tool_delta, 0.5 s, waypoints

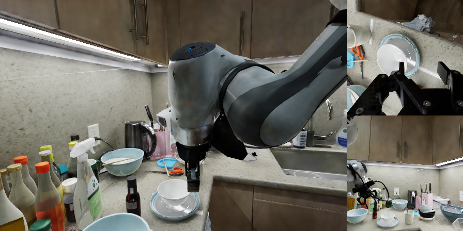R 41 245 431, 3 89 45, -5 45 -89, 60. Camera 585, -1 16 99, 100 4 0

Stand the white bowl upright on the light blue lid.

done
